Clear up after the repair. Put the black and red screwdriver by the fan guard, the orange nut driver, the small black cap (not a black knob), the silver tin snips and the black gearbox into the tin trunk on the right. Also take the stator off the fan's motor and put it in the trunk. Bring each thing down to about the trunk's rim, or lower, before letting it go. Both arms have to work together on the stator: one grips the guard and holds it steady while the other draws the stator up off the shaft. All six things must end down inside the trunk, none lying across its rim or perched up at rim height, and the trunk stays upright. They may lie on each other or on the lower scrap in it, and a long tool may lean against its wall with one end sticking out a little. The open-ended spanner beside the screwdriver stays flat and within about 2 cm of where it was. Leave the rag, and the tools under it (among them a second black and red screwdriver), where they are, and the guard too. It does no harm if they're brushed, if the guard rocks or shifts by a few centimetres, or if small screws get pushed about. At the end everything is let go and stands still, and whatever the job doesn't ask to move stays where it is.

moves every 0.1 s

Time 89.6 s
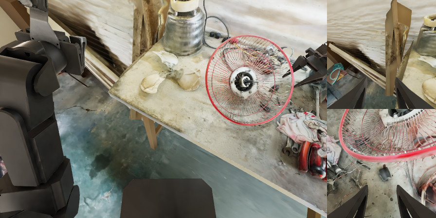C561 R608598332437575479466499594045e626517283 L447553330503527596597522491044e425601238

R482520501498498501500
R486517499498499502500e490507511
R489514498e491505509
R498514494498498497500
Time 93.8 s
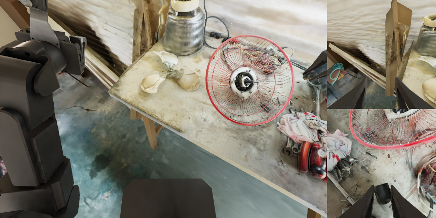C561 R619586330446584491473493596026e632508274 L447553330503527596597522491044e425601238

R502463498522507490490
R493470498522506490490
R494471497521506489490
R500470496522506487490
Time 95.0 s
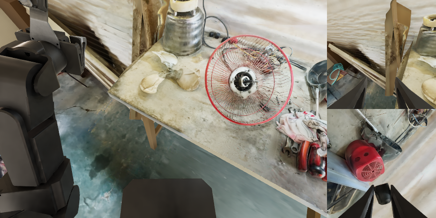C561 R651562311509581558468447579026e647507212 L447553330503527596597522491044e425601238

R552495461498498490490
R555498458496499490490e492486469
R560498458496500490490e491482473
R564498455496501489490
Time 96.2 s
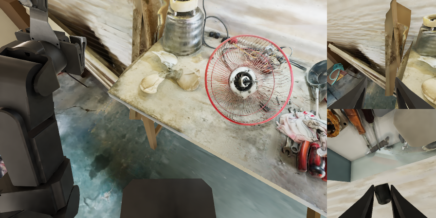C561 R718565263536582544441484579026e643498200 L447553330503527596597522491044e425601238

R533552475475503509490
R516554493478500511490
R509550498482502510490
R508538493488502505490
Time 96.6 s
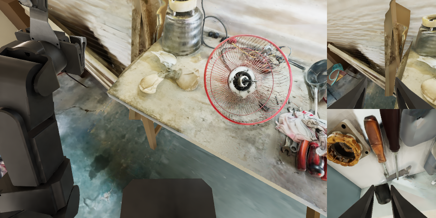C561 R722587262520596520441495581026e648506223 L447553330503527596597522491044e425601238

R509529491493502500490
R507517490496502498490
R505511491497501498490
R502505498499500500515
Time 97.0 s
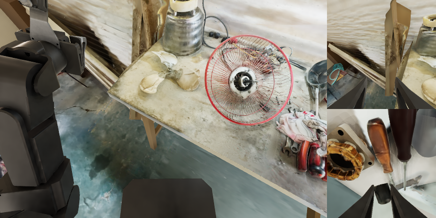C561 R724593259521597516443499582027e648510232 L447553330503527596597522491044e425601238

R501503500498499500515
R501501502500500499511
hold
hold
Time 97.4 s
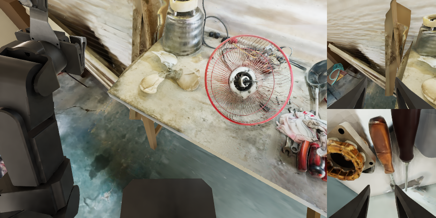C561 R724594259522596515443500582039e648511233 L447553330503527596597522491044e425601238

R498501501
hold
R498501502
R499501502
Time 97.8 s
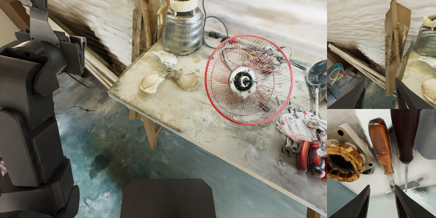C561 R724594259521597515443500582039e648511232 L447553330503527596597522491044e425601238

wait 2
R500492501
R500486500
R499465504503500501500
R499451501
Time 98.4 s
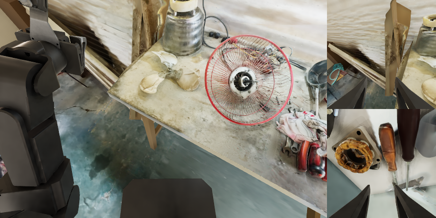C561 R724586257521597509442505581039e648507225 L447553330503527596597522491044e425601238

R487438509508502500500
R475437508506500500500
R461446516507496502500
R459458516504496501500e488479463
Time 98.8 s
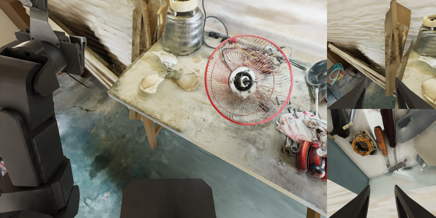C561 R715564257522597513445501584039e645499204 L447553330503527596597522491044e425601238

R466474513502496500500e491483478
R477484506500497500500
R489492504
R496495502
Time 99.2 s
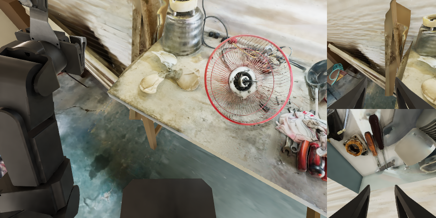C561 R707558260521597515442500582039e642496199 L447553330503527596597522491044e425601238

R500498498
R501498498
R501498498
R501498498
R501498498
R501498499
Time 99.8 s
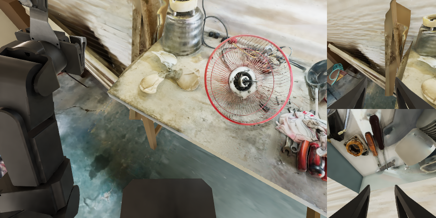C561 R707558260521597515443500582039e642495199 L447553330503527596597522491044e425601238

hold
hold
hold
hold
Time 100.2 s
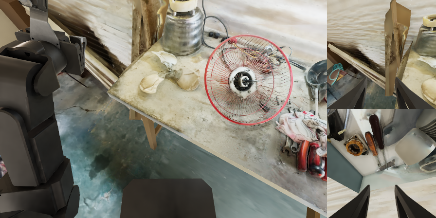C561 R707558260521597515443500582039e642495199 L447553330503527596597522491044e425601238

hold
hold
hold
hold
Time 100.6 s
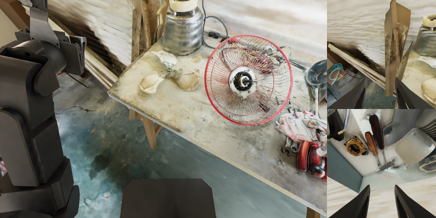C561 R707558260521597515443500582039e642495199 L447553330503527596597522491044e425601238

hold
hold
hold
hold
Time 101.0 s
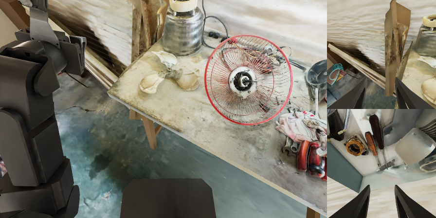C561 R707558260521597515443500582039e642495199 L447553330503527596597522491044e425601238

done
